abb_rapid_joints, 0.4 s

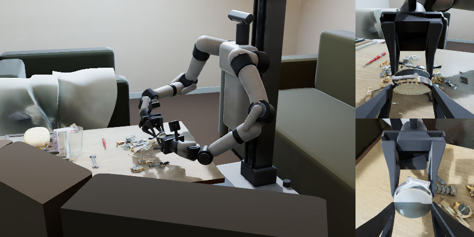R joints -10 36 -26 -112 3 10 -77, 394 15 105, -22 84 -49, 97 25 0, 43. L joints -12 55 -50 -95 40 -37 -42, 385 48 95, 24 -97 1, -97 -24 0, 47. Camera 943 1685 819, -34 -88 -34, -93 36 0
T_ROB_R: MoveAbsJ [-9.5,35.6,-26.4,-111.9,3.5,10.2,-76.6], vmax, fine, tool0;
T_ROB_R: g_MoveTo 43.1;
T_ROB_L: MoveAbsJ [-12.1,55.0,-49.9,-95.2,39.8,-37.3,-42.3], vmax, fine, tool0;
T_ROB_L: g_MoveTo 47.0;

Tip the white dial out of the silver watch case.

T_ROB_R: MoveAbsJ [-10.1,37.0,-25.0,-112.3,4.3,10.0,-77.6], vmax, fine, tool0;
T_ROB_R: g_MoveTo 32.0;
T_ROB_L: MoveAbsJ [-12.1,55.2,-49.9,-95.1,39.8,-37.4,-41.9], vmax, fine, tool0;
T_ROB_L: g_MoveTo 26.6;
